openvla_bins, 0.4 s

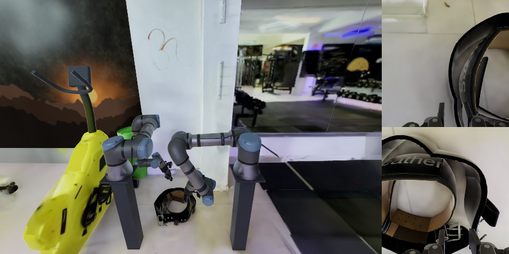R -59 608 1207, -34 83 43, -3 45 -89, 33. L -200 537 1496, 48 85 20, -5 25 -97, 25. Camera 1212, -2 -94 -34

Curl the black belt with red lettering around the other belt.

144 123 136 128 128 128 93 122 121 127 128 128 128 71
